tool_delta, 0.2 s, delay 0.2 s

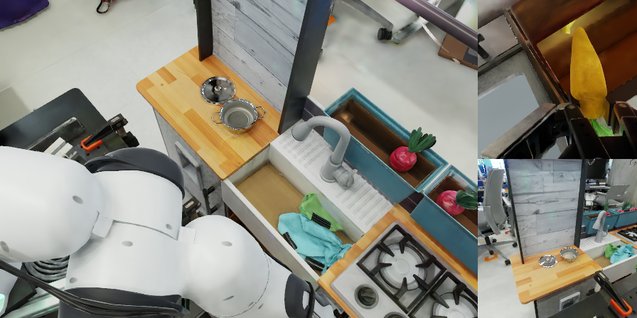R 124 1044 159, 31 80 52, -35 -41 84, 27. Camera 881, 0 88 47, 100 0 0

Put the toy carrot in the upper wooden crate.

R526518556500494482473
